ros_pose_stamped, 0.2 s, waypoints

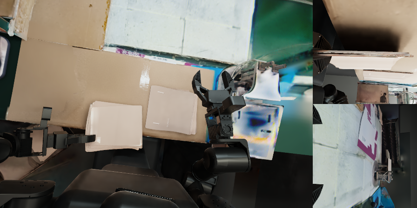R 472 -216 196, 93 18 -31, 19 -98 -2, 94. L 124 178 35, 11 -90 -43, 6 -42 91, 7. Camera 292 49 808, 3 -15 -99, 18 -97 15
right_pose: {position: {x: 0.4725, y: -0.2155, z: 0.1960}, orientation: {x: -0.805, y: -0.070, z: -0.586, w: 0.063}}
right_gripper: {position: 0.0944}
left_pose: {position: {x: 0.1238, y: 0.1780, z: 0.0346}, orientation: {x: 0.843, y: 0.053, z: 0.033, w: 0.535}}
left_gripper: {position: 0.0073}

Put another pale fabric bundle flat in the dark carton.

left_pose: {position: {x: 0.1225, y: 0.1928, z: 0.0665}, orientation: {x: 0.851, y: 0.068, z: 0.043, w: 0.520}}
left_gripper: {position: 0.0000}
